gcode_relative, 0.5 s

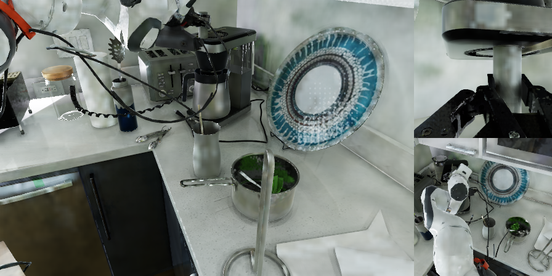R 873 109 388, 92 19 -35, -20 98 1, 32. Camera 142 -562 545, 63 57 -52, 66 -75 -2

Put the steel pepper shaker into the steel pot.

G91 G1 X-18.5 Y-19.5 Z27.6 A-0.8 B2.1 C-0.2 S0.5
